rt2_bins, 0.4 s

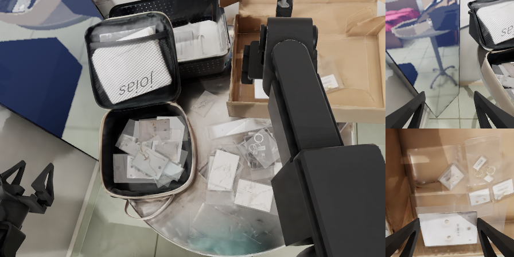R 663 -255 190, 15 -2 -99, 1 -100 2, 78. L 443 239 117, 93 3 -38, 3 -100 -1, 65. Camera 378 -206 750, 28 16 -95, 14 -98 -13

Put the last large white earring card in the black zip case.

0 103 161 141 128 130 130 72 128 128 128 128 128 128 86
